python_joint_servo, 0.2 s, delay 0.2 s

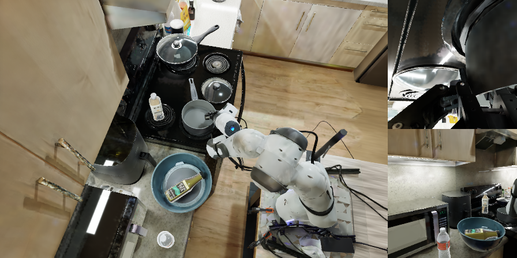R joints 12 30 -42 -139 33 199 14, 463 -416 68, 29 -63 -72, 92 39 4, 21. Camera 425 314 1290, 9 -44 -89, -98 -19 -1
arm.servo_j([0.204, 0.516, -0.726, -2.427, 0.581, 3.466, 0.247])
arm.gripper.move(0.021)

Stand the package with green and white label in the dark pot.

arm.servo_j([0.364, 0.472, -0.892, -2.443, 0.624, 3.399, 0.197])
arm.gripper.move(0.039)
